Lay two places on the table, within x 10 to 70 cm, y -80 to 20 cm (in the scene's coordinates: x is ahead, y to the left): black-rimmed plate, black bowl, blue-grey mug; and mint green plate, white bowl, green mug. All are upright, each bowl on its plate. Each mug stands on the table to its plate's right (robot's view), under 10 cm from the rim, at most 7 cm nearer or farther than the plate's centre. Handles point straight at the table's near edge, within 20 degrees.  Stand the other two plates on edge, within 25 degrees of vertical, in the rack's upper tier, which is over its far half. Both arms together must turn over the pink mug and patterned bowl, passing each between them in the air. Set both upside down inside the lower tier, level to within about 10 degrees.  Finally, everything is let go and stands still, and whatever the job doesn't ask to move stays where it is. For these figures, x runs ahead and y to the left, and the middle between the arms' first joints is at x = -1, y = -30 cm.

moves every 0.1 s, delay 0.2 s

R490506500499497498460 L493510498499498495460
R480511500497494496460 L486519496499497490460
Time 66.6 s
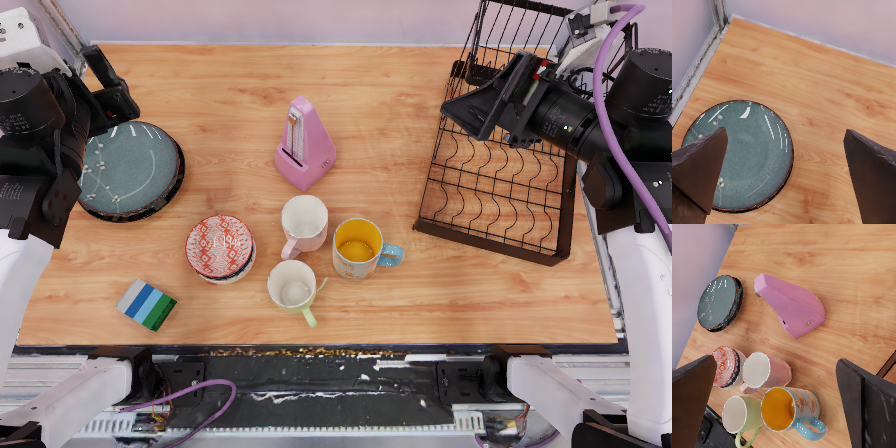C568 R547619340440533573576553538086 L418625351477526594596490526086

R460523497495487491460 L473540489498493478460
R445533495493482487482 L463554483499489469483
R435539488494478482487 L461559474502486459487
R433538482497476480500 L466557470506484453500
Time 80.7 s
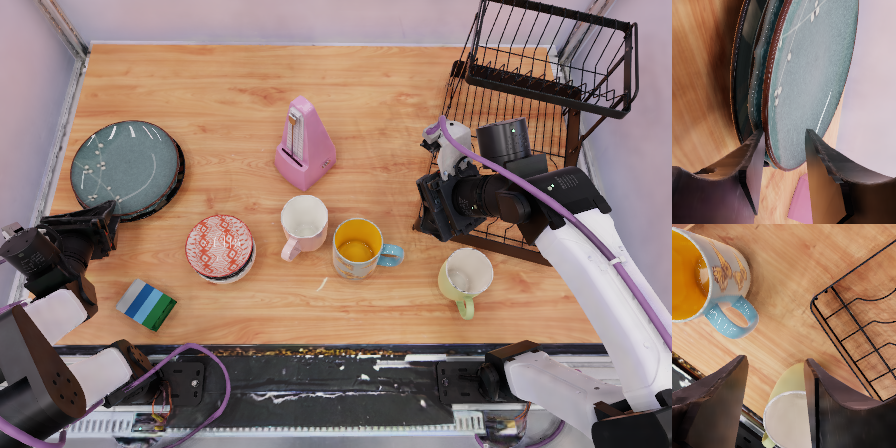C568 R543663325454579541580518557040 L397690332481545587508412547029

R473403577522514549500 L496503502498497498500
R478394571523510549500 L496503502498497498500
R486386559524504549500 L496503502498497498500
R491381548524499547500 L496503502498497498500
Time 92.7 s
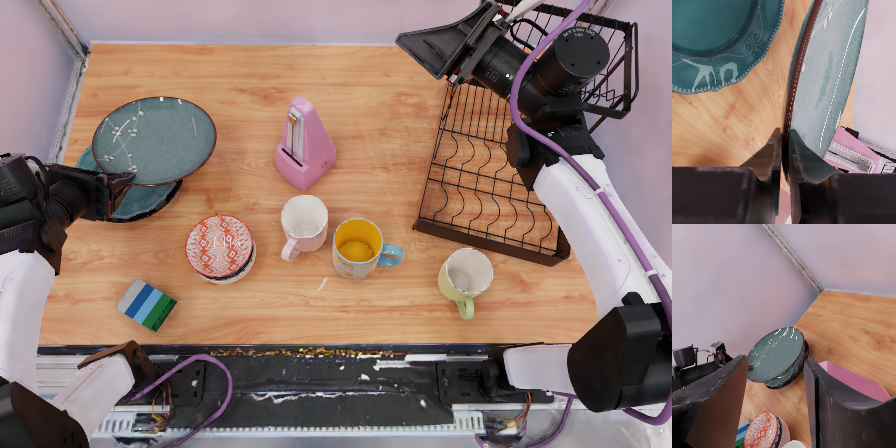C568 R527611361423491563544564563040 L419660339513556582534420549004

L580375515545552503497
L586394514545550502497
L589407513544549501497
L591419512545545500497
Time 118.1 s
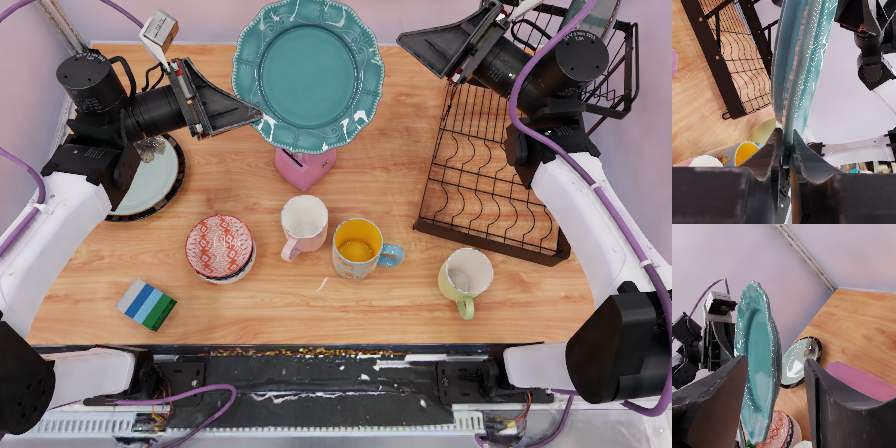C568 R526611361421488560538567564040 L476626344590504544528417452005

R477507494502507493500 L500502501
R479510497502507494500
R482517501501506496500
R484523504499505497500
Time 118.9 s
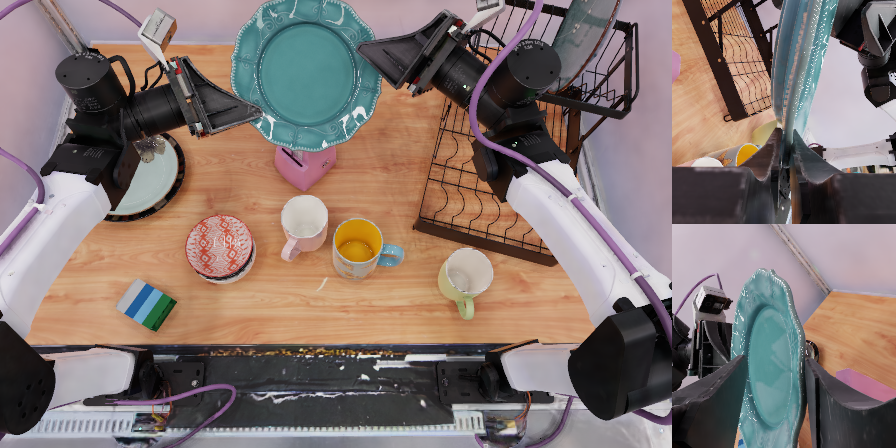C568 R513613359424489564544563564040 L476626345589504545528417452005

R498517502 L501502500
R498517502
R498517502
R499516503
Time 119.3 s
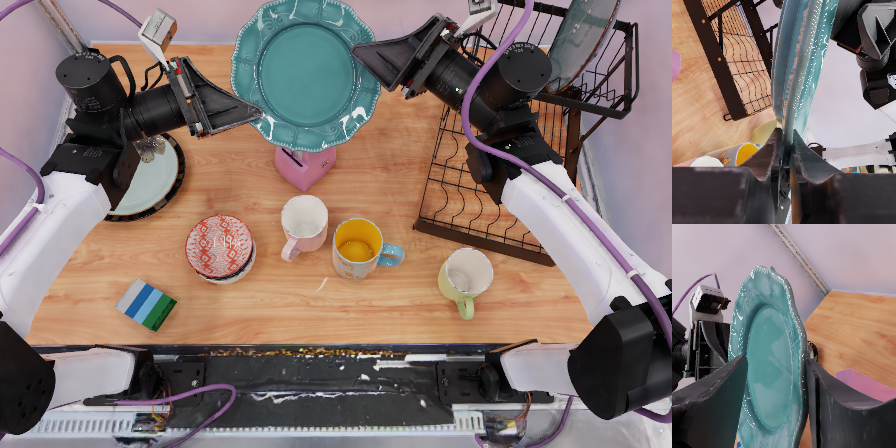C568 R512614359424489564545563564040 L476626345589505545528417453005

R500511503
R501506502
hold
hold
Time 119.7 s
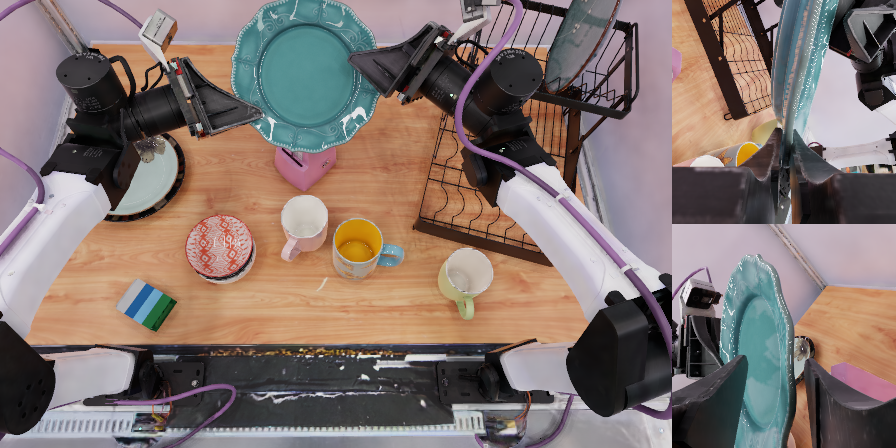C568 R512618359424492564546563562040 L476626345589505545528416453005

R500499500500500500460
R500499500500500500460
R500499500500500500474
R499499498500499500494
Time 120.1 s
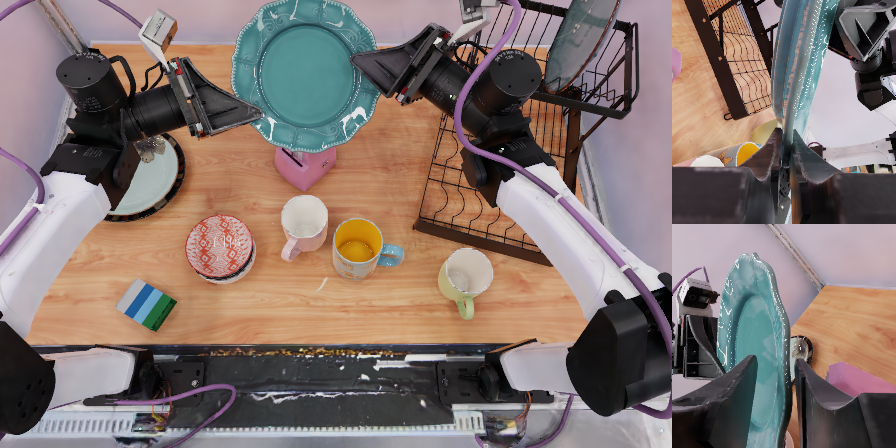C568 R512618360425492565547563562007 L476626345589505545528417453005

R499499498500499500494
R499499498500499500493
R499499498
R499499498
R499499498
R499499498
R499499498
R499499498
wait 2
L500500500500500499526
L500500500500500499526
L500501500499500500523
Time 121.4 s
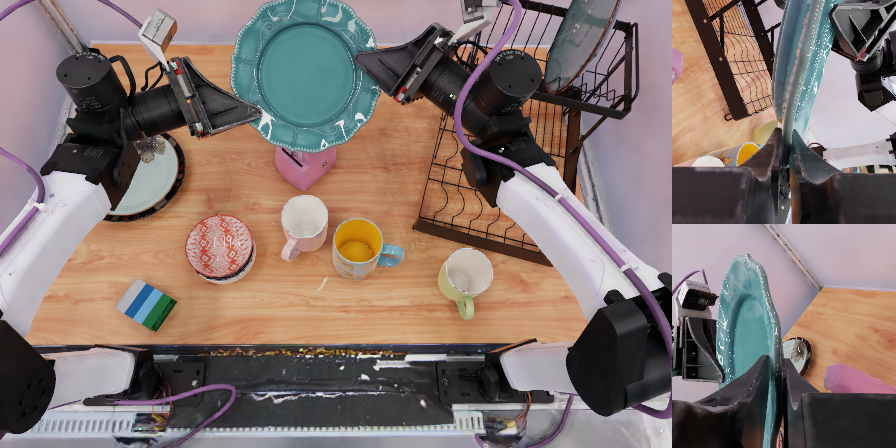C568 R512618360425492565547563562008 L476626345589505545528417452007

R500492499 L500507498496500500500
R500492499 L499507498495500501500
R500492499 L499507498495500501500
R500492499503499501494 L499507498495500501500
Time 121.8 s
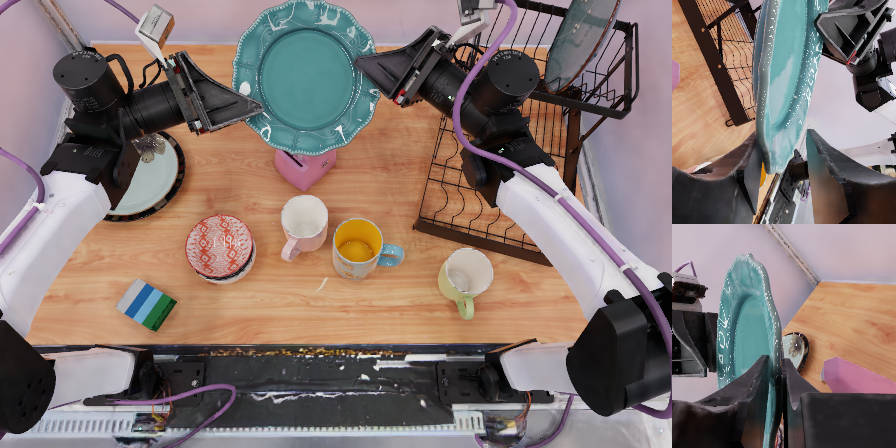C568 R512620360425494565548564561007 L476624345589502545528418449031

R500492499 L500507498495500501500
R500492500 L500506498496500500500
R501492501 L490505494497500500500
R502492502502501502494 L480503490
R511485502503502501494 L470504484497500501500
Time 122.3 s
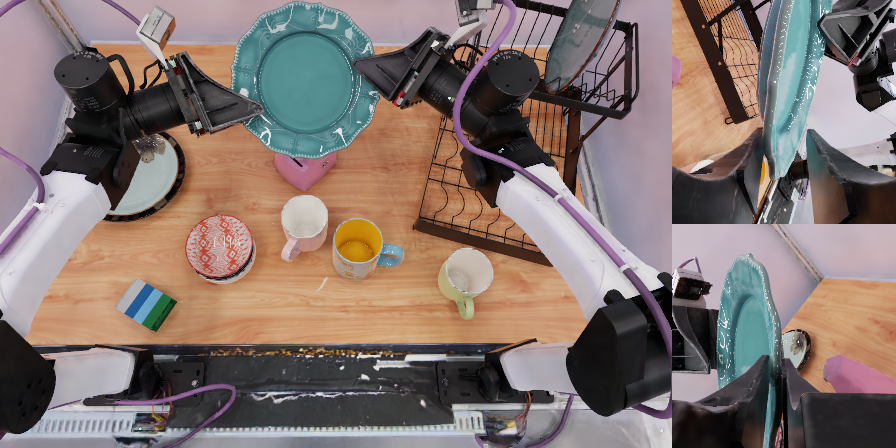C568 R512620359423495564547563562007 L476625345589503545528418451031

R521479503503503501494 L462505479497499501500
R533470507506510498494 L481516482494498505500
R542460511510517495494 L501528487492498509500
R551448514515528489494 L526550490488497518500
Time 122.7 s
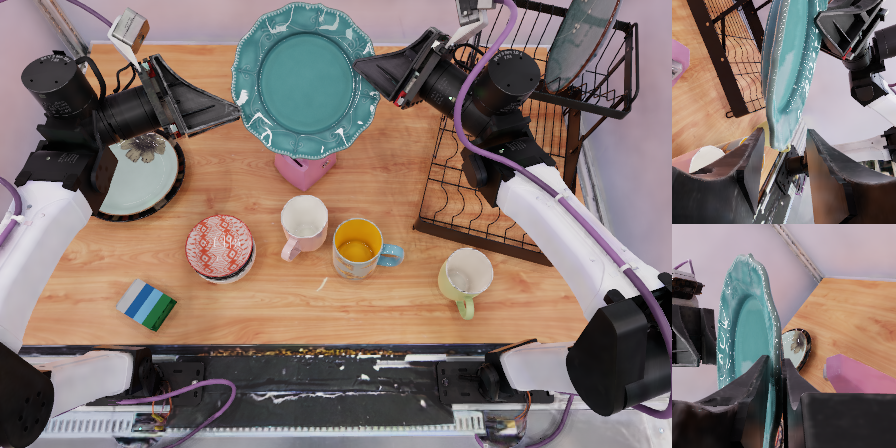C568 R514621360423495564547563561007 L466623341588504548529417453031

R557436514520535485494 L538566492485494526500
R562432517520542481494 L537577484487494537500
R567435520518546478494 L528584479489494545500
R570442523514550475494 L510587471493496552500
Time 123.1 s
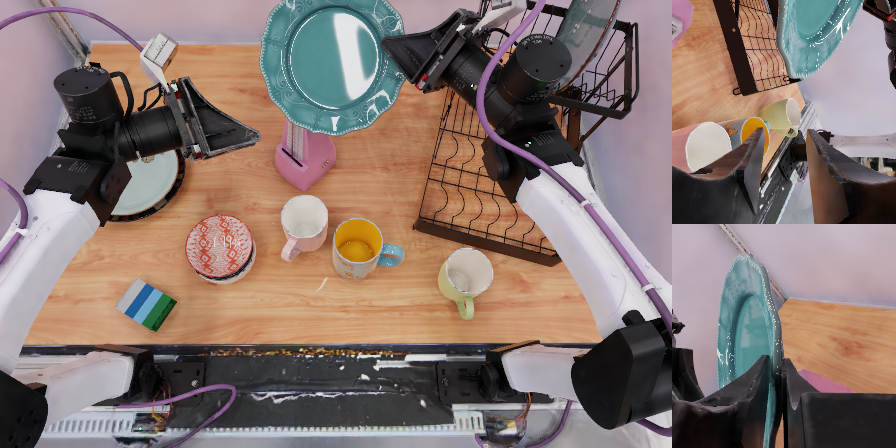C568 R525610364439494579567549555007 L479634336586524544542418462031

R571450523510551473494 L496586465496500556500
R570454521506550471494 L479576462500504558500
R569456521502548469494 L469565461502508558500
R573462523498549469494 L458552462505512557500
